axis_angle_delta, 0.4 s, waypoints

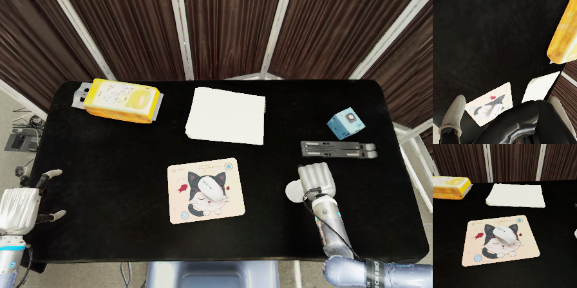R 385 -296 114, 1 0 -100, 98 20 1, 76, tips -21 80 132, -33 141 142, -31 77 86, -48 80 77, -59 83 58. L 331 418 203, 45 -44 -78, 87 2 49, 101, tips 12 72 135, 24 163 139, 27 84 83, 38 88 64, 54 84 56. Camera 223 -20 854, 37 2 -93, 2 -100 -1

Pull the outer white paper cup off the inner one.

right position: -0.1 0.0 -3.7; rotation: 0.39 0.65 0.66 0.3; gripper: 7.3
